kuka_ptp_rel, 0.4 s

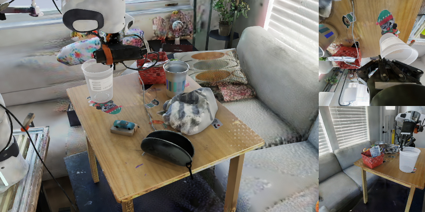R joints 33 -25 -20 -140 19 120 -90, 408 171 127, -3 42 -91, -100 -8 0, 6. Camera 417 -823 647, 13 80 -58, 99 -16 0

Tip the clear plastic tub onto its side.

PTP_REL {A1 -1.15, A2 1.61, A3 4.16, A4 6.24, A5 -5.08, A6 -6.93, A7 7.13}
GRIP(0.4)
